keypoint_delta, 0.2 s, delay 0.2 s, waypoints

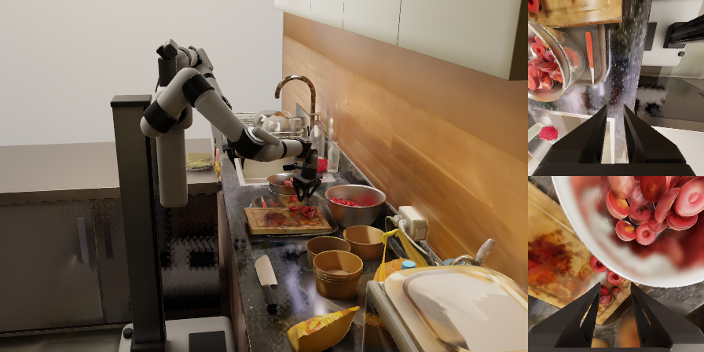R 151 759 1849, -12 98 14, 67 -2 74, 45. L -99 687 1984, 13 99 3, -98 13 -15, 24. Camera 846, 0 34 94, 100 0 0

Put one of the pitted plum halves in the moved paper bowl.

R500514500497500497503500503 L500500500506499500497500499
